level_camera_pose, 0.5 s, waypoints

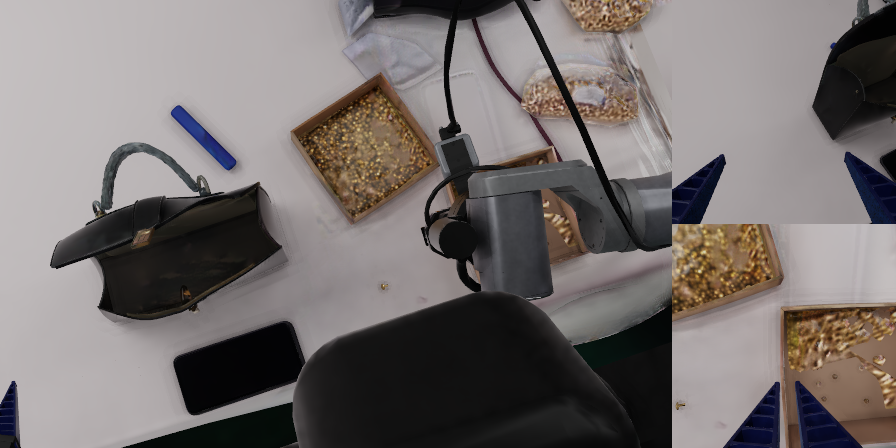R 168 1028 170, -1 97 25, 95 -7 31, 15. L -401 898 -29, 8 59 81, 100 -2 -9, 103. Camera 1096, 0 99 16, 100 0 0
R542757293499597525595493531015 L400725243508559581600498491103

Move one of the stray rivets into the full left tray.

R571757288499600501593500538016
